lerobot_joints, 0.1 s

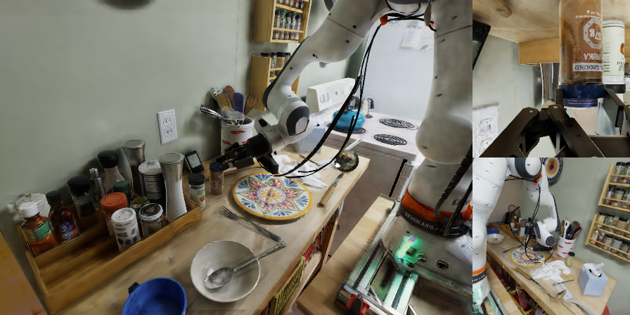R joints -14 18 18 -139 105 122 -158, 522 217 110, 37 86 -34, -92 40 2, 47. Camera 21 661 468, 63 -64 -45, -70 -71 4
{"j1.pos": -14.1, "j2.pos": 17.6, "j3.pos": 17.9, "j4.pos": -138.6, "j5.pos": 105.1, "j6.pos": 122.4, "j7.pos": -157.8, "grip.pos": 54}

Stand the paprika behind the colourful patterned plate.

{"j1.pos": -14.2, "j2.pos": 18.1, "j3.pos": 17.8, "j4.pos": -137.8, "j5.pos": 105.2, "j6.pos": 122.1, "j7.pos": -158.0, "grip.pos": 84}
